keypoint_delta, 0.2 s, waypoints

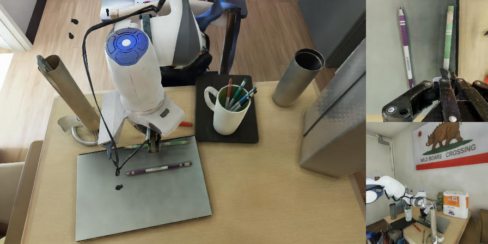R -76 611 245, 4 100 -8, -8 9 99, 7. Camera 667, -1 89 45, 100 1 0

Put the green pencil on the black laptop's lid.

R501506477498498495496499481
